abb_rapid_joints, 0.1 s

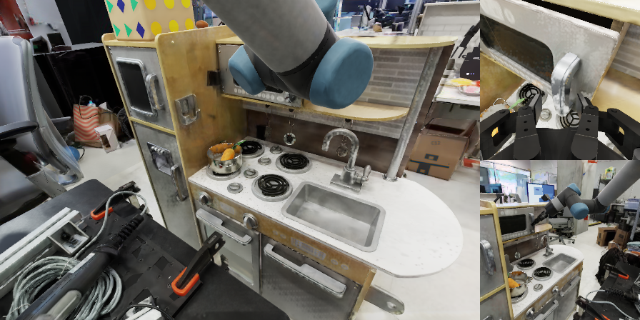R joints -204 -54 97 -164 -48 -48, 778 -16 391, 62 45 -64, 59 -81 0, 43. Camera 195 -331 571, 63 55 -54, 63 -78 -5
MoveAbsJ [-203.7,-54.1,96.7,-163.6,-48.5,-48.0], vmax, fine, tool0;
g_MoveTo 43.3;

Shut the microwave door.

MoveAbsJ [-203.7,-52.7,94.3,-161.8,-47.9,-49.2], vmax, fine, tool0;
g_MoveTo 43.5;
